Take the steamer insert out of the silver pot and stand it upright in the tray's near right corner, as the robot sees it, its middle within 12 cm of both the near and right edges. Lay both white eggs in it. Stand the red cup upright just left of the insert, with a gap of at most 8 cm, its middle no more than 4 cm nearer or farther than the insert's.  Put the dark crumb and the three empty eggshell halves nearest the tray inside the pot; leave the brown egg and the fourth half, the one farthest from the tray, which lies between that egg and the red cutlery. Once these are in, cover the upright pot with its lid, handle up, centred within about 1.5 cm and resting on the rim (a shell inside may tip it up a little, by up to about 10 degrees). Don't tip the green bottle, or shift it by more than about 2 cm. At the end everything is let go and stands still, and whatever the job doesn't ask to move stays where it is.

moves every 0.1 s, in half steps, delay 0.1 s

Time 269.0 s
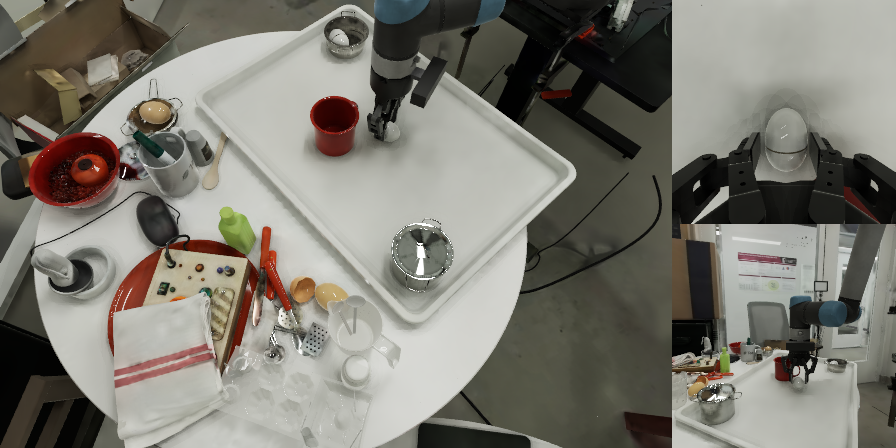C563 R521679395500600500452500412040

R500500500500500500464
R501500502500500500464
R500500500500500500464
R501468502
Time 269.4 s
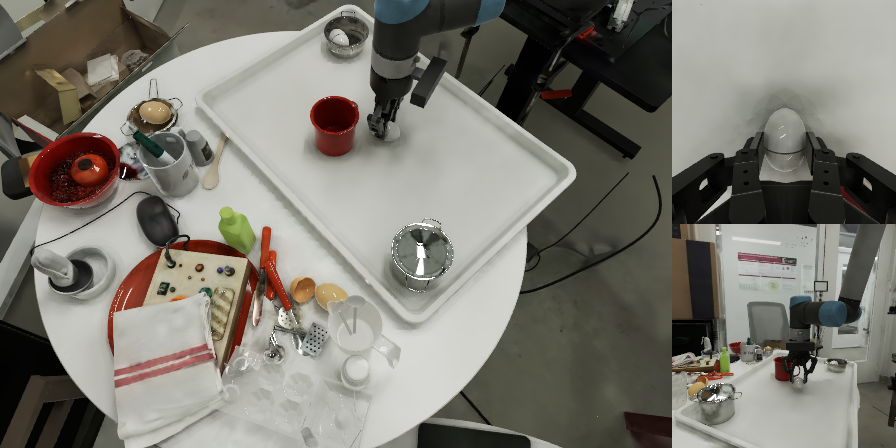C563 R521679395500600500452500412036

R501436502
R495400531500510500490
R488388559500518500490
R477404603500532500490
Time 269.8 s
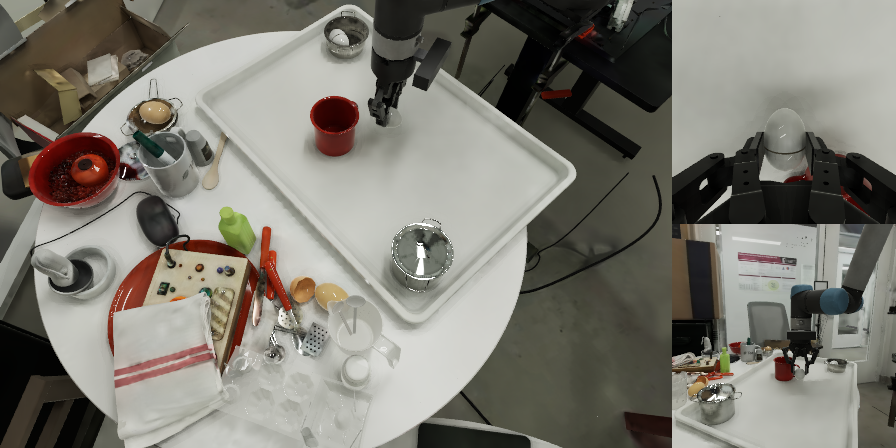C563 R521670396500600500451501413036

R472428624500538500490
R468464645500544500490
R467478648498546501490
R469492651501546502490
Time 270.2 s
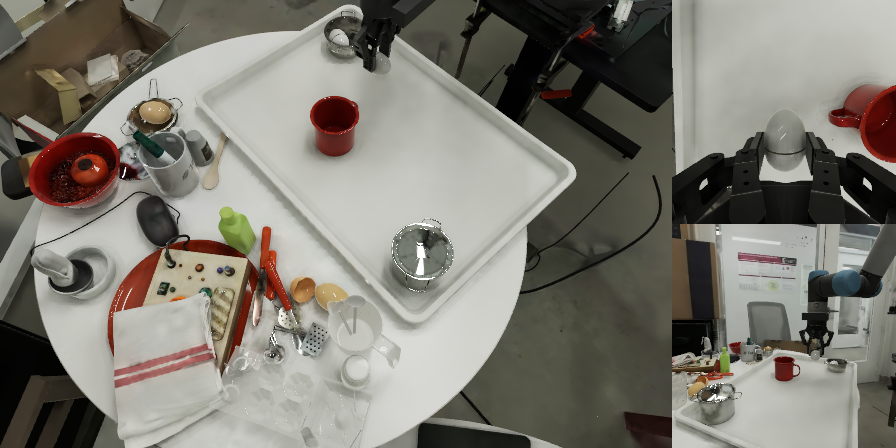C563 R516656416501600500433501425036

R468494649501548502490
R470500644501544502490
R470502640498544501490
R476516610500534500490
